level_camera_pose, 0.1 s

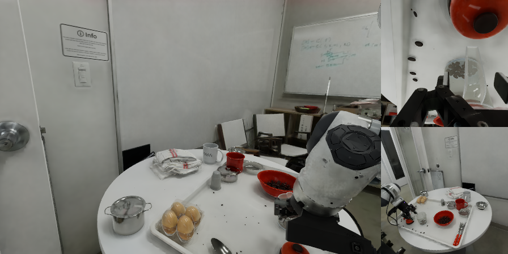R 301 366 428, 18 84 51, -95 0 32, 58. Camera 437, 1 25 97, 100 -3 0
R575592357518584551405500532058

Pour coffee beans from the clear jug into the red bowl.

R575592357518584551405500532061
